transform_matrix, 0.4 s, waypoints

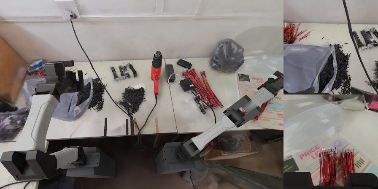R 354 -873 56, 52 -69 -50, -80 -60 0, 16. L 331 270 216, 71 0 -70, 1 -100 1, 74. Camera -109 -43 877, 50 -3 -87, -6 -100 1
right matrix: 0.296 -0.800 0.521 0.354 -0.399 -0.599 -0.694 -0.873 0.868 -0.003 -0.497 0.056; gripper: 0.016
left matrix: 0.702 0.013 0.712 0.331 0.019 -1.000 0.000 0.270 0.711 0.014 -0.703 0.216; gripper: 0.074

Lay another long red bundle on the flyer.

right matrix: 0.280 -0.817 0.504 0.351 -0.407 -0.576 -0.709 -0.885 0.870 -0.007 -0.494 0.029; gripper: 0.000
left matrix: 0.703 0.013 0.711 0.331 0.020 -1.000 -0.001 0.270 0.711 0.015 -0.703 0.216
